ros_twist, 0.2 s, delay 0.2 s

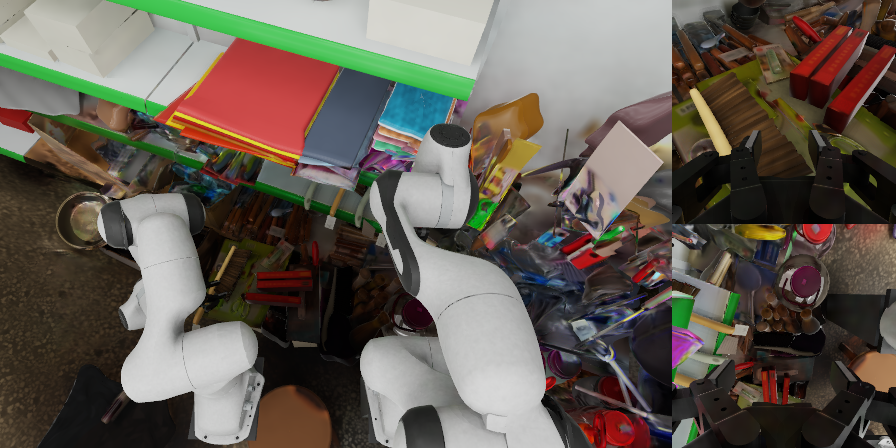R 329 -234 642, -2 1 -100, -100 0 2, 85. L 325 369 121, 49 -64 -59, -80 -61 0, 43. Camera -116 -45 1492, 46 0 -89, 2 -100 1

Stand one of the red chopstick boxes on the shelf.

right_twist: {linear: {x: 0.000, y: 0.000, z: 0.000}, angular: {x: 0.00, y: 0.00, z: 0.00}}
right_gripper: {position: 0.085}
left_twist: {linear: {x: 0.076, y: -0.089, z: 0.003}, angular: {x: 0.01, y: -0.02, z: -0.69}}
left_gripper: {position: 0.043}
